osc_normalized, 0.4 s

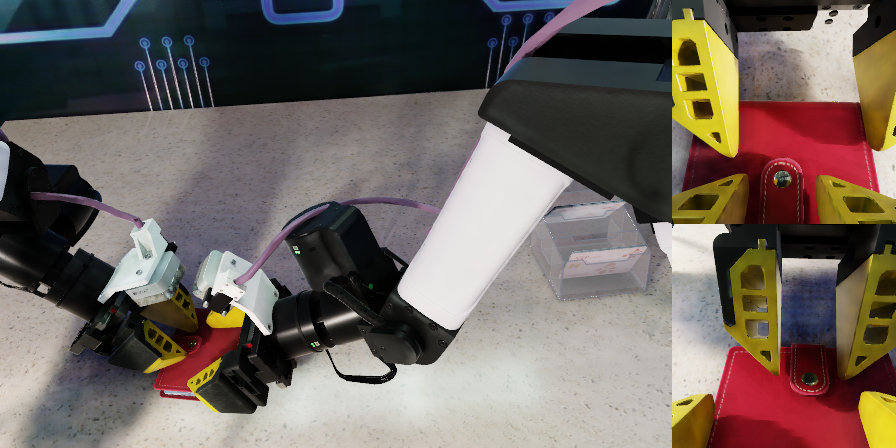R 225 119 28, 11 90 -43, 99 -12 0, 76. L 244 150 30, -14 -73 -66, -98 18 1, 37. Camera -125 -4 495, 75 -3 -66, -7 -100 -4

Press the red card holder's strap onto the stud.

[-0.001, 0.001, -0.001, 0.000, 0.000, 0.000, -0.59, 0.002, 0.005, -0.007, 0.011, 0.003, 0.006, 1.00]
